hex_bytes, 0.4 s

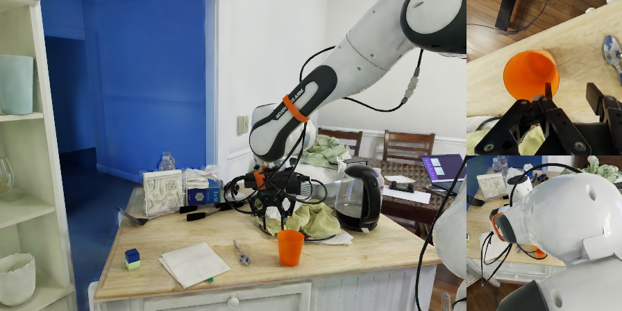R 124 401 813, 11 99 -5, -97 11 20, 46. Camera 507, 0 23 97, 100 -2 0

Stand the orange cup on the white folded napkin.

7F87FF8028087FC80978F
